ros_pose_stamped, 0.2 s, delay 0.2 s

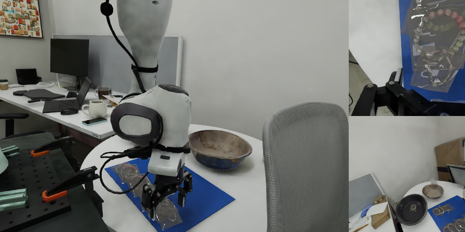R 382 -177 24, 0 0 -100, 100 -9 0, 88. Camera 82 -538 447, 62 73 -30, 77 -63 5
pose: {position: {x: 0.3815, y: -0.1771, z: 0.0243}, orientation: {x: -0.737, y: -0.676, z: -0.002, w: 0.000}}
gripper: {position: 0.0878}

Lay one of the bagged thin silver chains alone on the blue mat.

pose: {position: {x: 0.3844, y: -0.1784, z: 0.0133}, orientation: {x: -0.737, y: -0.676, z: -0.003, w: -0.001}}
gripper: {position: 0.0842}
